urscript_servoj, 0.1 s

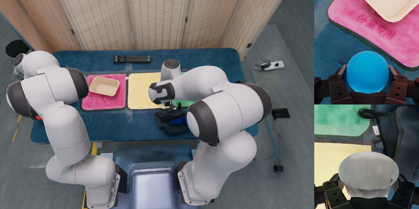R joints 71 -1 -53 -149 3 150 58, 418 -111 107, 0 4 -100, -100 -3 0, 67. L joints -7 24 38 -120 -45 130 74, 527 486 111, 16 -26 -95, -85 -52 0, 54. Camera -119 -32 1081, 46 -3 -89, -4 -100 1
servoj([1.2358, -0.0100, -0.9203, -2.6062, 0.0560, 2.6113, 1.0168]) # right
rq_move(54) # right
servoj([-0.1220, 0.4153, 0.6584, -2.0885, -0.7783, 2.2765, 1.2912]) # left
rq_move(94) # left

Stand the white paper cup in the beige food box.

servoj([1.2423, -0.0049, -0.9183, -2.6014, 0.0489, 2.6088, 1.0153]) # right
rq_move(93) # left
